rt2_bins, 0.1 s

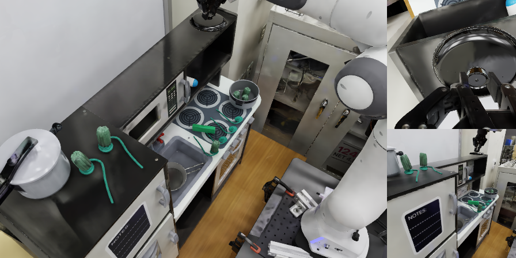R 624 -252 416, 26 -7 -96, 31 95 2, 30. Camera 215 506 964, 31 -50 -81, -85 -53 0

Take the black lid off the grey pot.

0 130 129 127 128 128 128 255
